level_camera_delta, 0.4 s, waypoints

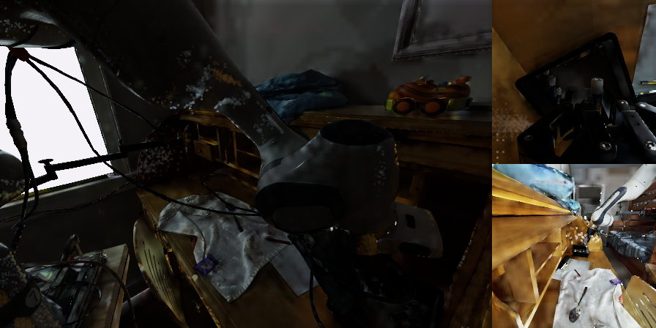R 213 374 280, 29 94 16, -31 -7 95, 13. Camera 490, -2 35 94, 100 6 0

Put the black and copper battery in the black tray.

R532544504503498495487
